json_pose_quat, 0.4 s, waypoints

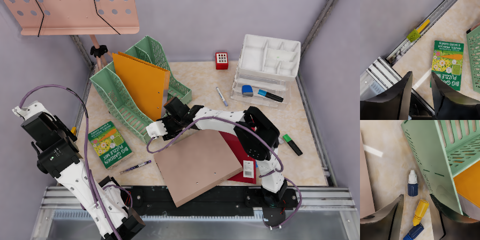R 285 111 57, 7 64 -77, 84 38 39, 43. L 139 440 288, 58 57 -58, 70 -71 0, 30. Camera -169 13 937, 50 4 -87, 1 -100 -4
{"right": {"position": [0.285, 0.111, 0.057], "rotation": [0.135, -0.463, -0.818, -0.314], "gripper": 0.043}, "left": {"position": [0.139, 0.440, 0.288], "rotation": [0.173, -0.821, -0.339, -0.425], "gripper": 0.030}}

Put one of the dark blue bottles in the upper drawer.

{"right": {"position": [0.293, 0.112, 0.020], "rotation": [0.140, -0.479, -0.818, -0.288], "gripper": 0.044}, "left": {"position": [0.139, 0.440, 0.287]}}
